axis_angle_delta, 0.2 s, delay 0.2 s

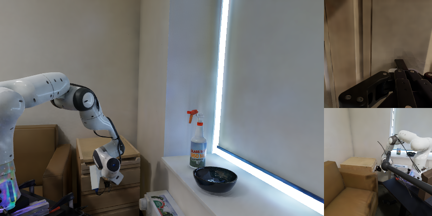R 679 124 -135, 51 63 -58, 37 46 81, 3. Camera -379 -817 498, 89 45 -11, 46 -89 3

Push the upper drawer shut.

position: -3.7 -4.4 2.2; rotation: -0.74 0.67 0.06 4.0; gripper: 6.3
